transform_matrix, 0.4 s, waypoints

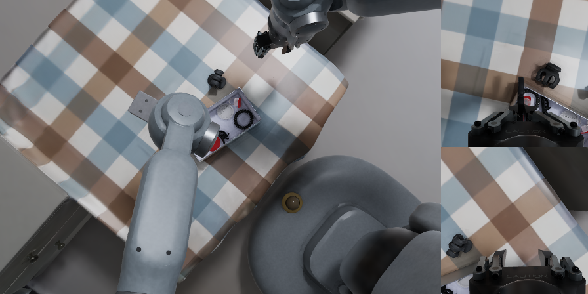R 457 -222 111, 0 1 -100, -62 -79 -1, 52. L 487 55 102, 7 2 -100, 20 -98 -1, 9. Camera 373 57 952, 4 -4 -100, -76 -65 0
right matrix: 0.787 -0.617 0.003 0.457 -0.617 -0.787 0.006 -0.222 -0.002 -0.007 -1.000 0.111; gripper: 0.052
left matrix: 0.977 0.202 0.068 0.487 0.201 -0.979 0.022 0.055 0.071 -0.007 -0.997 0.102; gripper: 0.009

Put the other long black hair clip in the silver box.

right matrix: 0.786 -0.618 0.003 0.457 -0.618 -0.786 0.007 -0.222 -0.002 -0.007 -1.000 0.111
left matrix: 0.971 0.228 0.068 0.447 0.227 -0.974 0.017 -0.033 0.070 -0.001 -0.998 0.100; gripper: 0.000
